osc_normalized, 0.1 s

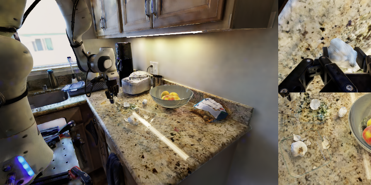R 444 314 74, 0 1 -100, 80 60 1, 49. Camera 123 -492 464, 51 77 -37, 82 -57 -5

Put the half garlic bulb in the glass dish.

[0.037, -0.111, 0.013, -0.001, -0.007, 0.156, 0.81]
